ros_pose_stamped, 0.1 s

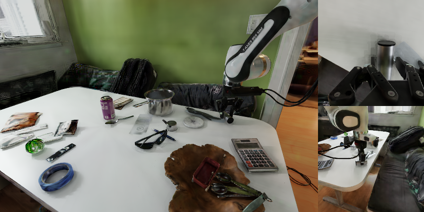R 582 -146 22, 0 1 -100, 52 85 1, 48. Camera 240 562 433, 71 -56 -43, -63 -78 -3
pose: {position: {x: 0.5815, y: -0.1460, z: 0.0219}, orientation: {x: -0.271, y: -0.963, z: -0.005, w: 0.004}}
gripper: {position: 0.0476}

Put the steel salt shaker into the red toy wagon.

pose: {position: {x: 0.5820, y: -0.1466, z: 0.0220}, orientation: {x: -0.263, y: -0.965, z: 0.000, w: 0.001}}
gripper: {position: 0.0079}
